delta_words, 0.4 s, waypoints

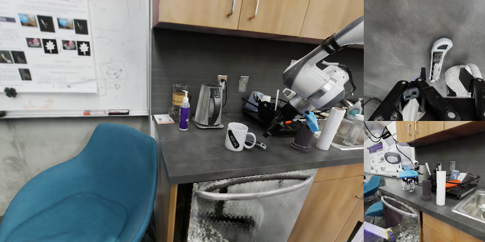R 409 325 721, -39 87 31, -54 6 -84, 60. Camera 408, 3 38 93, 100 -7 0

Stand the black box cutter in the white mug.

R left 28 down 61 away 23 ccw 2 close 1
